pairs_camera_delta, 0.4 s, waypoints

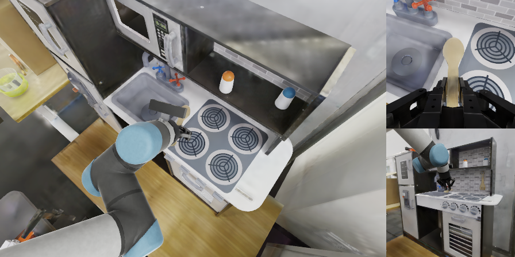R -54 -2 669, 17 -11 98, 95 27 -14, 17. Camera 914, 0 -46 -89

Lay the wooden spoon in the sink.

position x=-64 y=-51 z=+29 rotation rx=-0.1 ry=-11.7 rz=-23.0 grip=-17
